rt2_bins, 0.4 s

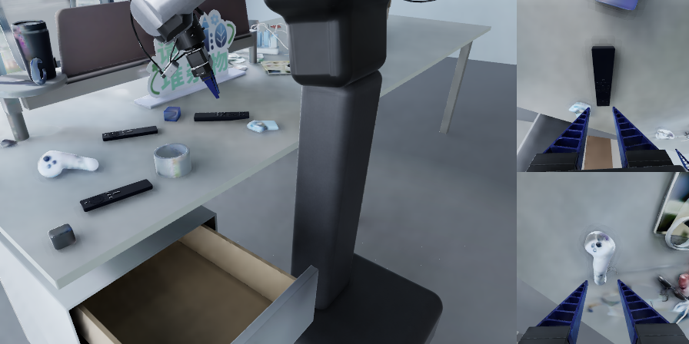R 283 -492 351, 1 1 -100, 80 -60 0, 51. L 332 29 343, -24 -23 -94, 69 -72 0, 40. Camera -506 823 754, 55 -66 -51, -76 -65 0

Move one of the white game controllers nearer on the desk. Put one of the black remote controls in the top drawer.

0 128 124 123 128 128 129 127 129 123 128 128 128 128 153
